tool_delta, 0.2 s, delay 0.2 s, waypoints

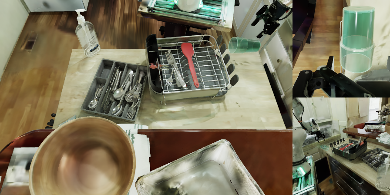R 549 688 745, -31 95 -5, 2 -4 -100, 84. Camera 818, -1 88 47, 100 1 0

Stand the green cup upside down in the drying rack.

R522509523500498497501
